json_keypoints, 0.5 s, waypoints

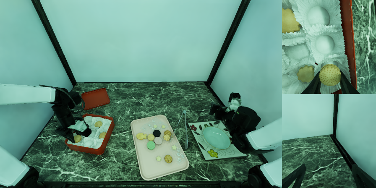R 352 -434 123, 96 -24 -15, -24 -97 -2, 94. L 209 326 44, -25 -13 -96, -92 33 20, 39. Camera -87 1 580, 76 1 -65, 0 -100 -1
{"right": {"points": [237.3, -405.2, 141.0, 366.4, -378.4, 123.9, 338.5, -489.3, 122.2]}, "left": {"points": [239.4, 341.7, 159.5, 182.1, 336.0, 50.1, 236.6, 316.4, 38.5]}}

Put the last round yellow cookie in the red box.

{"right": {"points": [237.3, -405.2, 140.9, 366.3, -378.4, 124.0, 338.5, -489.3, 122.2]}, "left": {"points": [239.6, 342.2, 159.3, 187.6, 336.6, 48.8, 231.2, 320.6, 39.2]}}
